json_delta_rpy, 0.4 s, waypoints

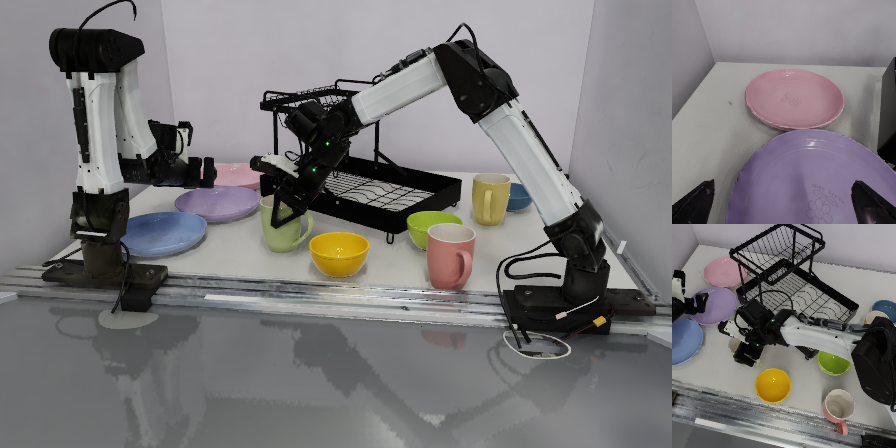R 209 123 75, 4 57 -82, -100 8 1, 95. L 384 371 96, 94 -4 -32, -4 -100 2, 95. Camera -853 -112 498, 92 11 -38, 12 -99 0

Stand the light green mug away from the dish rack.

{"right": {"position": {"x": 2.3, "y": 0.6, "z": 2.2}, "rotation": {"roll": 0.3, "pitch": -0.1, "yaw": -1.7}}, "left": {"position": {"x": 0.0, "y": 0.0, "z": 0.1}}}
